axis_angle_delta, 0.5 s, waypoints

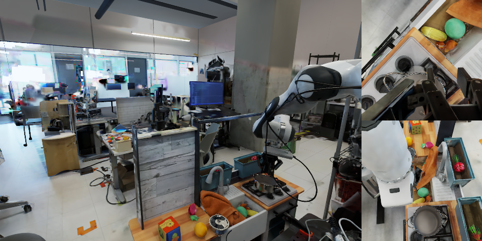R 596 -299 368, 10 9 -99, 70 70 13, 36. Camera 8 585 886, 85 -47 -22, -49 -87 0

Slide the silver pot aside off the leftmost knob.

position: 1.3 -14.4 -3.0; rotation: -0.26 0.65 0.71 3.2; gripper: 3.6
